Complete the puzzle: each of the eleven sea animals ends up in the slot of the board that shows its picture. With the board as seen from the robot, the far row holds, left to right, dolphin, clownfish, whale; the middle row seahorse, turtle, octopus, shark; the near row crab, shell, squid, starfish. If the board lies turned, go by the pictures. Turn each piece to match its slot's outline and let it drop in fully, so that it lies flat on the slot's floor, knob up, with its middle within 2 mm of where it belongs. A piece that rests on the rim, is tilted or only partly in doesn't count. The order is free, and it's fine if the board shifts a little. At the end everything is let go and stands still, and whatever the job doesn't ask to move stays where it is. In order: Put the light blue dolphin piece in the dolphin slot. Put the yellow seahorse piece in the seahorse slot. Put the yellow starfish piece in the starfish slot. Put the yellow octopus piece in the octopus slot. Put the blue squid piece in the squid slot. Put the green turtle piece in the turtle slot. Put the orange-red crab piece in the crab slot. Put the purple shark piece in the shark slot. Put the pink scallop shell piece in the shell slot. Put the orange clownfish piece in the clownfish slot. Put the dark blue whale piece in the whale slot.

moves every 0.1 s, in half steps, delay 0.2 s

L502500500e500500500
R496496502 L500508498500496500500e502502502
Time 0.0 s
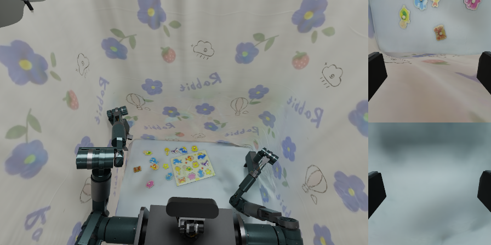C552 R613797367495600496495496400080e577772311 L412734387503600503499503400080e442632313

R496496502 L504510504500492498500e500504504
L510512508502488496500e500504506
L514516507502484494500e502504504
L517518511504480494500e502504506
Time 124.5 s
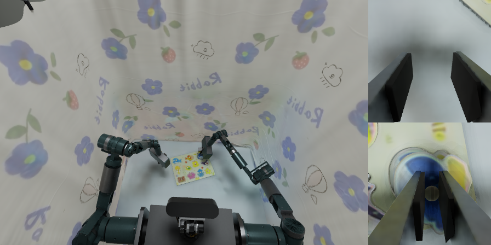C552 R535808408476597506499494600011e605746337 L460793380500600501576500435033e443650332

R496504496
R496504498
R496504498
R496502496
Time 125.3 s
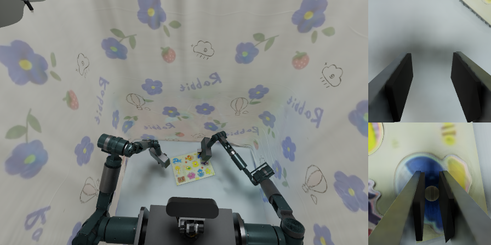C552 R534810406476597506499494600011e605748337 L460793380500600501576500435033e443650332

R500500500500502500524
R500500500500502500524
R500500498500500500511
hold
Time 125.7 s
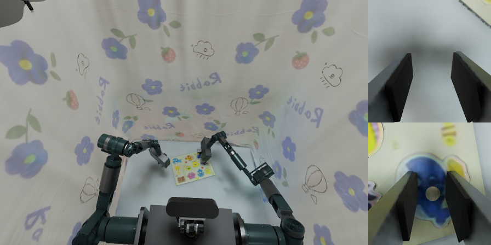C552 R533810406476597506500494600028e605748337 L460793380500600501576500435033e443650332

hold
hold
R500488500
R500474500
R486460501
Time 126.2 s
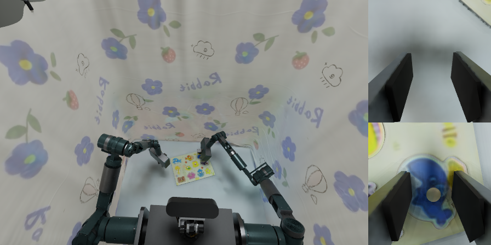C552 R533810406476597506500494600034e605748337 L460793380500600501576500435033e443650332

R472444503
R446450504
R424456505
R430472501
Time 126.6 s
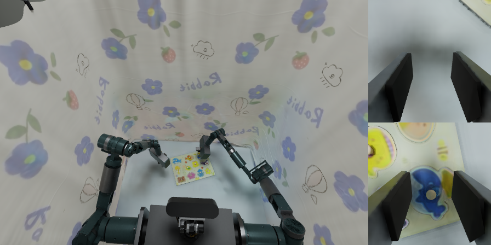C552 R529801406476597506500494600034e602744339 L460793380500600501576500435033e443650332

R444484500
R470492499
R494498500
hold
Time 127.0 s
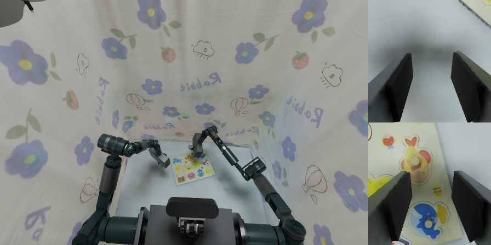C552 R516796406476597506499494600034e591738340 L460793380500600501576500435033e443650332

hold
hold
hold
hold
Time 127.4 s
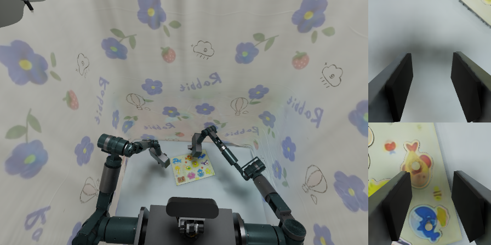C552 R515796406476597506499494600034e591738340 L460793380500600501576500435033e443650332

hold
hold
hold
hold
